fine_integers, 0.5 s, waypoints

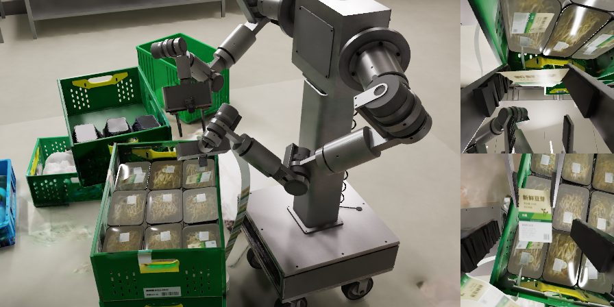R 464 -17 946, 4 50 -87, 100 -8 0, 76. L 467 45 891, -6 -74 -67, 100 -8 0, 53. Camera 869 1471 1905, -28 -77 -56, -94 34 0
46418,-1656,94578,-20158,-18552,-5371,7622,46720,4510,89104,18087,16663,-7955,5336

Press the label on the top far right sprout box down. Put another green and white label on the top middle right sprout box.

46410,-1632,94509,-20123,-18587,-5343,7644,46899,4391,89189,18048,16700,-7991,4722
